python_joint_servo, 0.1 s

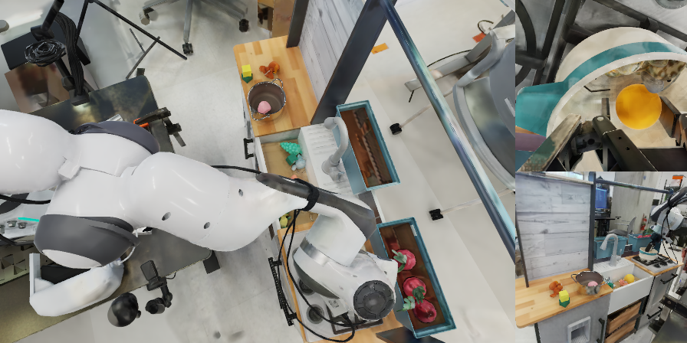R joints -26 81 -15 -46 42 125 -68, 685 -374 60, 24 23 -94, -27 95 16, 49. Camera 450 -341 883, 11 30 -95, 93 -35 0
arm.servo_j([-0.460, 1.418, -0.268, -0.796, 0.739, 2.185, -1.190])
arm.gripper.move(0.049)

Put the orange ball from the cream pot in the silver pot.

arm.servo_j([-0.460, 1.418, -0.268, -0.795, 0.738, 2.185, -1.190])
arm.gripper.move(0.045)
